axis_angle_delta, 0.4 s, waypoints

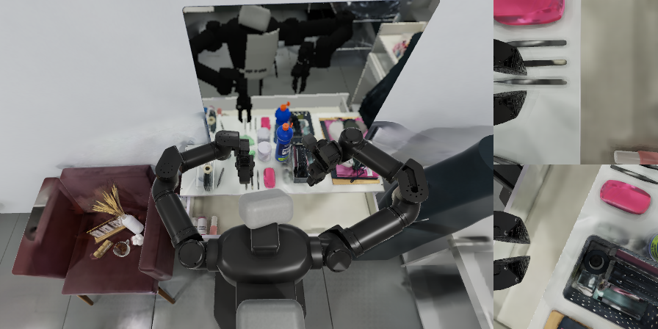R 331 -244 152, 0 0 -100, 43 -90 0, 16. L 436 60 30, -1 -1 -100, 0 100 -1, 20. Camera -185 39 1220, 50 1 -86, -1 -100 -2

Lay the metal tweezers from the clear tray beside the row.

right position: 0.0 0.0 0.0; rotation: 0.27 0.95 0.17 0.1; gripper: 1.7
left position: 4.0 8.6 0.4; rotation: 0.27 -0.10 -0.96 12.5; gripper: 1.9
